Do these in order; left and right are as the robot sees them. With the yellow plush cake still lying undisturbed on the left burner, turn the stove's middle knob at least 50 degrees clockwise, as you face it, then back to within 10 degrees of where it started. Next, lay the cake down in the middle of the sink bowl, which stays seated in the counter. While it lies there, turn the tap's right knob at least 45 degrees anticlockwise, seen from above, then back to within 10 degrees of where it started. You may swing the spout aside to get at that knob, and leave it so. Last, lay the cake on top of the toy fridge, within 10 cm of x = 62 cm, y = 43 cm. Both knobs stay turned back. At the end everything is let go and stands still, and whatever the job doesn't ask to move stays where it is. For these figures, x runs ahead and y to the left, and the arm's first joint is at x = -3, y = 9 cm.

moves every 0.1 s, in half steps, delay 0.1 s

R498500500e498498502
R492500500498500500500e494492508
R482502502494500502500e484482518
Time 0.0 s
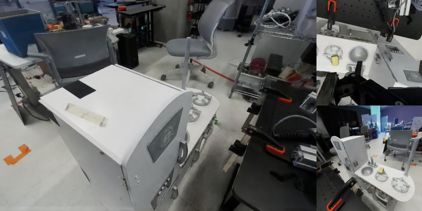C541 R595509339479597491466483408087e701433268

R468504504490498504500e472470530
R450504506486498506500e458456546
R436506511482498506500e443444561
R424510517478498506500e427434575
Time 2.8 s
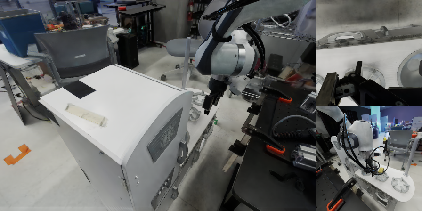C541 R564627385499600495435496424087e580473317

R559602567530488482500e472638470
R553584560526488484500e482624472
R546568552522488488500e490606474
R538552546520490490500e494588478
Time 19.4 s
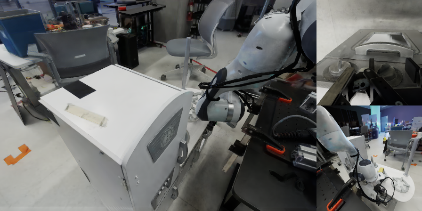C541 R579671401506598519442519421052e585516332

R540464484496500480500
R542456488496502482500
R542450490498502484500e480452482
R540444490498502488500e484444490
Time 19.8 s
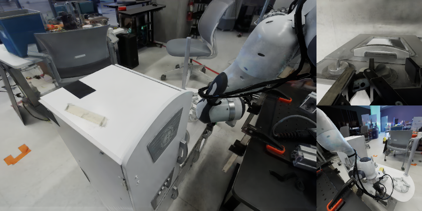C541 R579669399511598517443520421052e582515326

R538442486498502490500
R536438484498502490500
R534438482498500490500
R532438480498500490500e484434488
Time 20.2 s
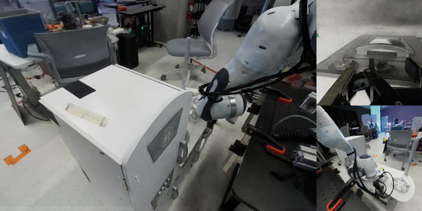C541 R579665399512598516442521421052e581510326

R532438480500500492500e486434488
R534436482500500492500
R534436480500500492500
R530434480500500492535
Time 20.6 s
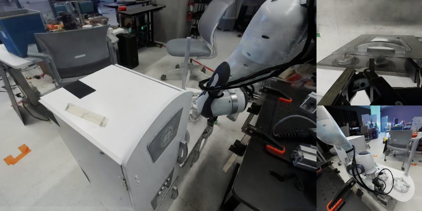C541 R578659399513598516442521421052e579505325

R530430480500498492535
R522426488498496498532
R516422496496492504523
R506422510490486514513
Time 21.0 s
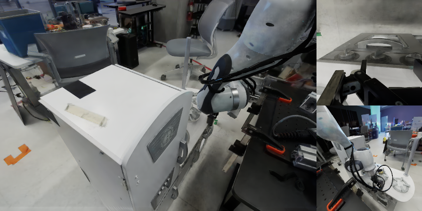C541 R576653398512598516442520421079e579499325

R496424522486482524500
R498434524488484526500
R506444522490488522500
R510456512494490516500
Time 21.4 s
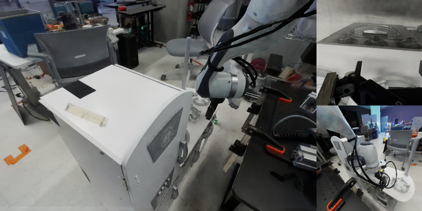C541 R572646402500599511446509416087e583490334

R512468498496490510500
R510478488496490508500
R516484482498492504500
R516486486498494504500
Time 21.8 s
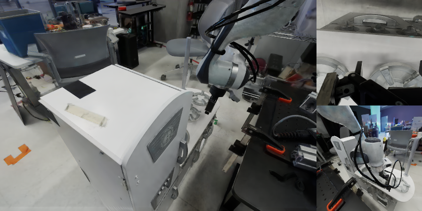C541 R570642405492599508449503414087e589485342

R518484492498494504500
R520484494498494504500
R520486492
R522488490
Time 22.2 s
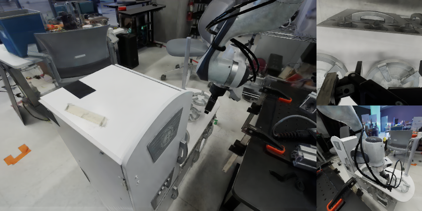C541 R569641406489599507450501413087e591484344

R522492486
R522492484
R522494484
R524494484
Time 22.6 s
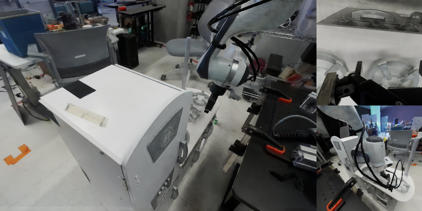C541 R569641406488599507451500413087e591483345

R522492488
R514492492
R508492496
R502496498
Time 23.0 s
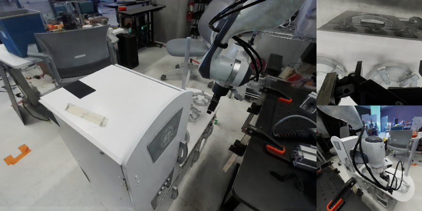C541 R571640404488599506452500413087e592482345

hold
hold
R500502504
R500502504
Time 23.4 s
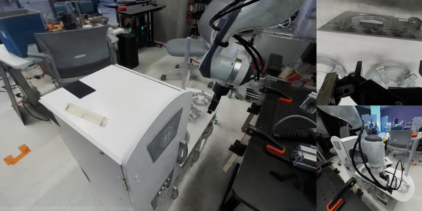C541 R571639404488599506452499412087e592481345

R500504504
R500504504
R500504502
R500504502
R500504502
R498504502e498506498
R494506500498500500500e500506500
R490506500e502506504
R482508498494498500500e506506510
R474510498492498500500e512508516
R468512500490500500500e516508522
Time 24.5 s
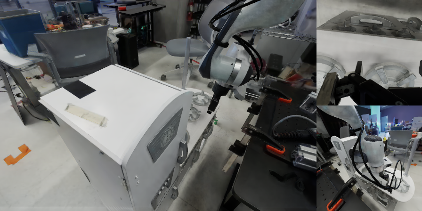C541 R570640403488599505453499412087e592481345

R462512498488500502500e522510526
R460512498488500502500e524510530
R456512496486500502500e528510532
R454510496486500502500e530512534
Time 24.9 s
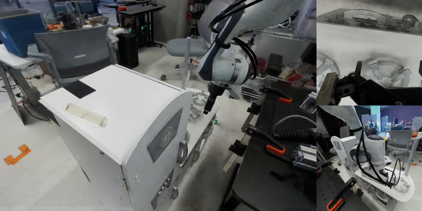C541 R565640403488599501454495411087e595481348

R452508496486500502500e532512534
R450506498488500502500e534514534
R450502498488500500500e536514536
R452500500490500500500e538514536
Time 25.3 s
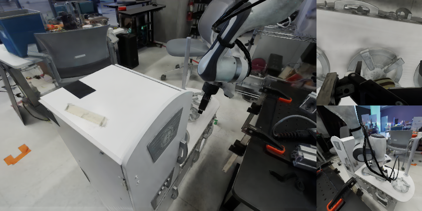C541 R557639402486599497456491411087e600481353

R456498504492500498500e538514534
R460496508494502498500e538516534
R462492510e538516532
R466490514498504498500e538516530
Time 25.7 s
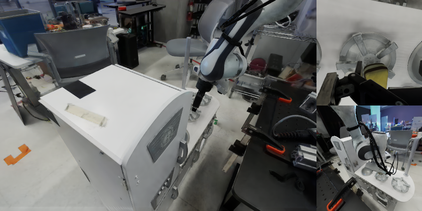C541 R549636403484599495458488410087e605481358

R470490518e538516530
R476488520502504498500e538516528
R480490522502504498500e536516526
R486490524504506498500e534516522
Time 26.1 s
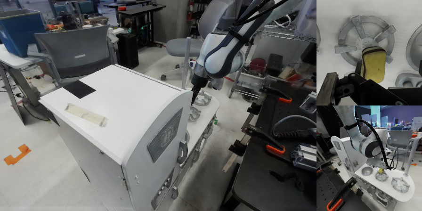C541 R543632406482598497458489410087e611481362

R490492524504506496500e530516520
R494494524506506496500e526516516
R498496522504506494500e522514514
R500502518504506494500e518514512
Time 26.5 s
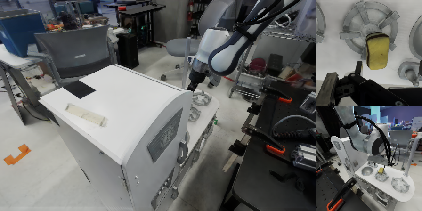C541 R539627411480598501457492410087e616481365

R504506514502506494500e512514510
R506512508502504494500e508514506
R510516502500504492500e502514504
R512520498500504492500
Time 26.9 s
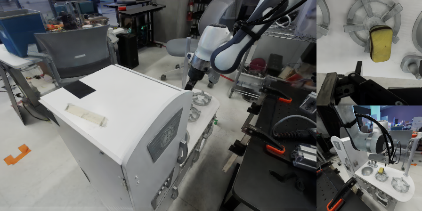C541 R538625413479598503456493410087e619481366

R512522498498504492500
R512522498498502492500
R514522498498502492500
R510518500500502494500
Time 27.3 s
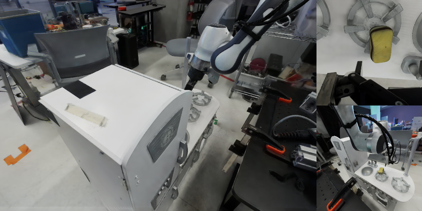C541 R538625413480598503455494411087e619482366

R506512500
R504506500
hold
hold
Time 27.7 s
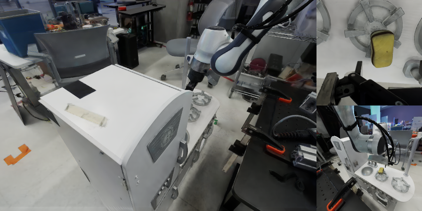C541 R539628413482598503454494411087e619483367

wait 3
R500506500
R498512500
R494532502500500500489
R488550502500500500489
R482570504500500500491
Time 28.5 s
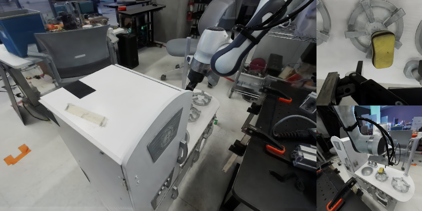C541 R539629413482598503454494411081e618485367

R480578504
R480570506
R480562508
R482550510
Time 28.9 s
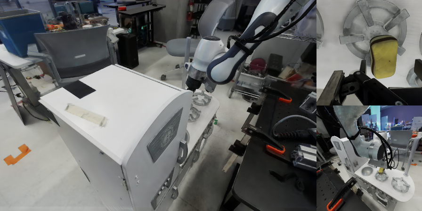C541 R538638412483598502453494412076e617493366

R484542512
R486536510
R490526508
R490524506
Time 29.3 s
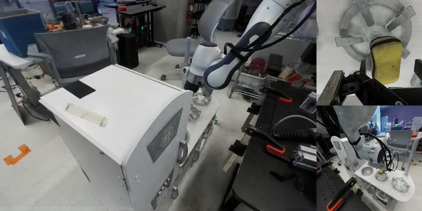C541 R537643413482598503453494412076e615499366

R492522506
R492524504
R494522504
R494520502
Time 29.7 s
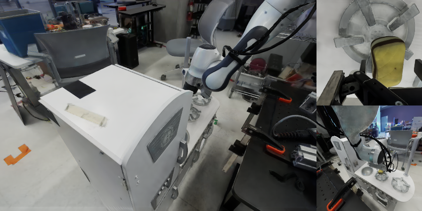C541 R536646413482598503453494412076e615502365

R494518502
R494514502
R494510502
R496508500
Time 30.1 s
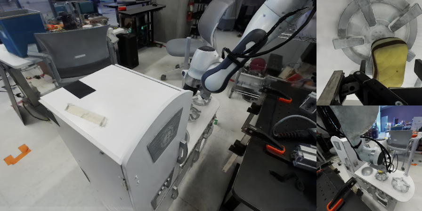C541 R536648414482598503453494412076e615504365

R496506500
R496506500
R498506500
R498504500
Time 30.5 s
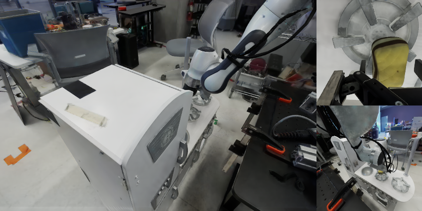C541 R535648414482598503454495411076e614505365

hold
hold
hold
hold
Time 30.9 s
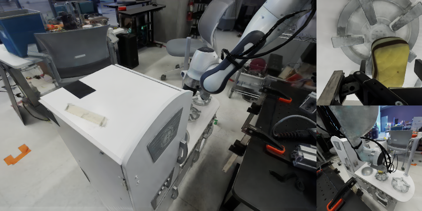C541 R535649414482598503455494411076e614506364

hold
R502500498500500500460
R500500498500500500460
R500500498500500500460
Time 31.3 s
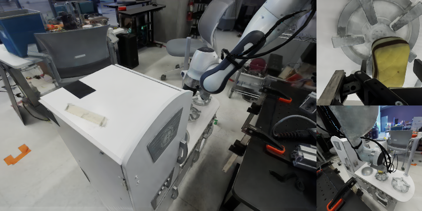C541 R535649414482598503454494411068e614506364

R500500498500500500460
R500500498500500500460
R500500500500500500460
R502500500500500500460
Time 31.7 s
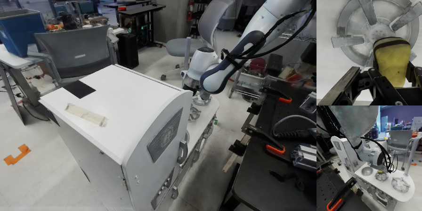C541 R535649414482598503455494411041e614506364

R502500500500500500460
R502498500500500500460
R500498500
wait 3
R502492498
R502486498
R504470488500502500490
R506456478500504500490
R512446450500510500490
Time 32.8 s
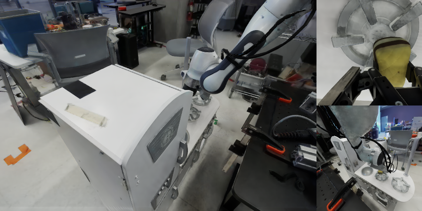C541 R535648413482598503455494411041e614504364

R519444426500516500490
R521452428500516498490
R519460414500518498490
R515466406500520498490
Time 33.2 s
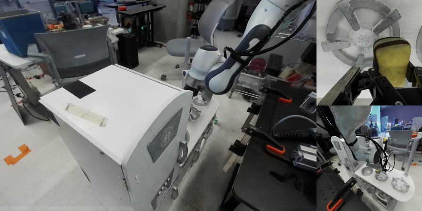C541 R535644406482598504450494414041e611497363

R511470400500520498490
R497474396500520498490
R483476396498520500490
R475478402498520500490
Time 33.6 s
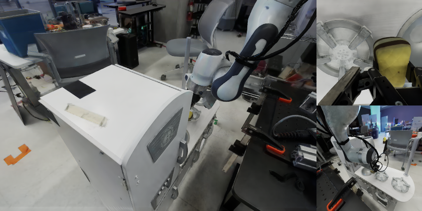C541 R534642393483598506443495418041e604490358

R465488410500518500490
R463498422500516500490
R463504434500514500490
R472504452500510502490
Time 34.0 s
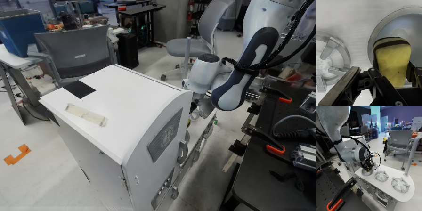C541 R529642381484598507437495422041e595488350

R478510466500508502490
R482516476500508502490
R482522480498506502490
R480526482498506504490
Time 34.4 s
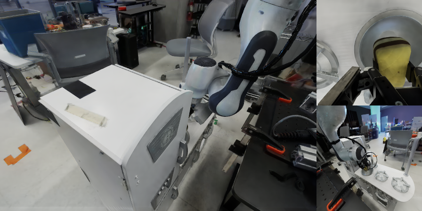C541 R526643376485599508435496424041e591488345

R478526484
R480524484
R478522484
R478522486
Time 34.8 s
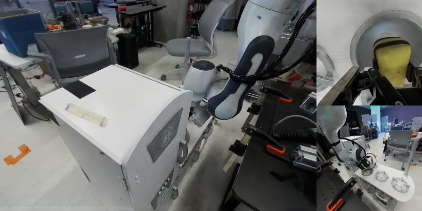C541 R524645374485599507434496425041e590490345

R478524486
R480520488
R484516490
R488512490
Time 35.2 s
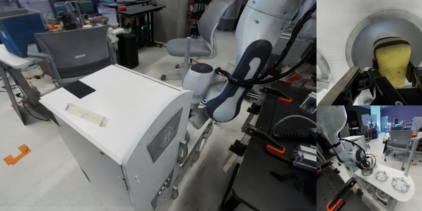C541 R523647373484599507434495425041e590492344

R490510492
R490508492
R490508492
R492506494
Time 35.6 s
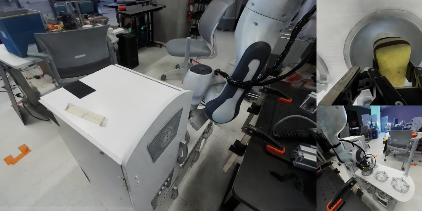C541 R522648373484598507434495425041e589493344

R494502496
R498500498
hold
hold
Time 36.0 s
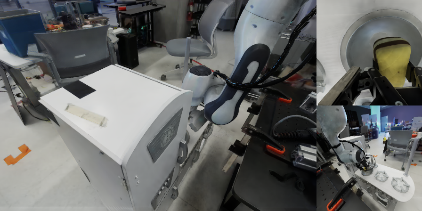C541 R521649372484598507433494426041e589495343

hold
R502504500
R500510500
R500528504
R496544506
R496558508
R494564508
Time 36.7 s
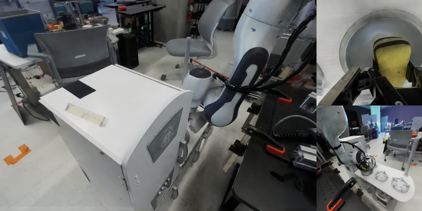C541 R521652372483598507433494426041e589497343

R494558510
R494550510
R494542510
R494536510
